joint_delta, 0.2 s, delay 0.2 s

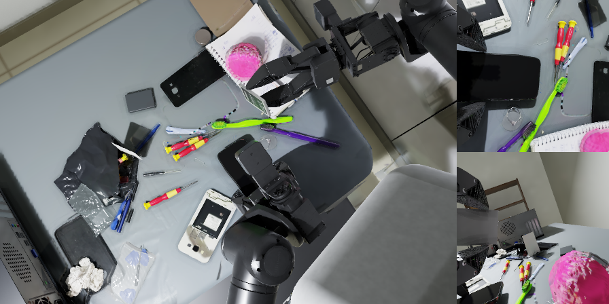R joints -27 -32 21 -50 -111 84 13, 403 -100 159, 15 98 -15, -36 -8 -93, 54. L joints 6 6 -43 -110 61 40 78, 275 -29 22, 42 2 -91, 8 -100 2, 74. Camera 197 84 1040, 15 -10 -98, -53 -85 0

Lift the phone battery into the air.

R492482543493478485508482 L467508460553505453496481
